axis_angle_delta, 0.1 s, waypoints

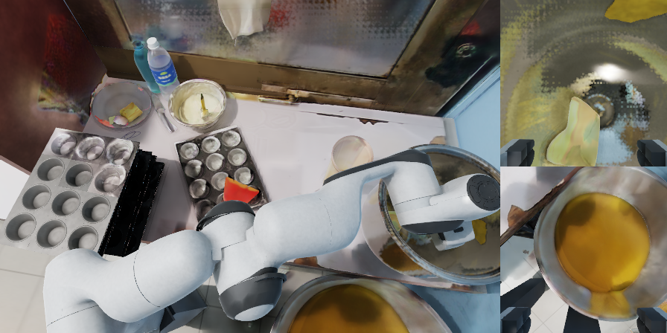R 330 -216 316, 0 -2 -100, 1 -100 2, 78. L 780 -80 196, 20 1 -98, -42 -90 -9, 78. Camera 274 45 966, 26 33 -91, 79 -62 0

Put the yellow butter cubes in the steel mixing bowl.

left position: -2.2 0.4 8.0; rotation: 0.54 -0.35 0.77 0.9; gripper: 7.7
